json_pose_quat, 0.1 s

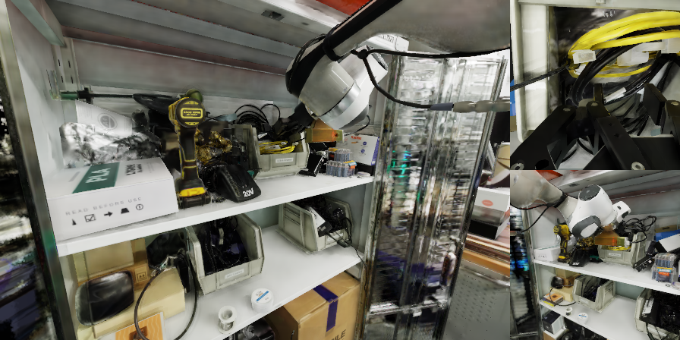R 847 -15 463, 87 7 -49, -8 100 -1, 42. Camera 265 396 490, 86 -46 -21, -47 -88 1
{"arm": {"position": [0.847, -0.015, 0.463], "rotation": [0.505, -0.037, 0.862, 0.017], "gripper": 0.042}}

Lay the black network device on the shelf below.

{"arm": {"position": [0.761, -0.038, 0.464], "rotation": [0.508, 0.038, 0.856, 0.092], "gripper": 0.048}}
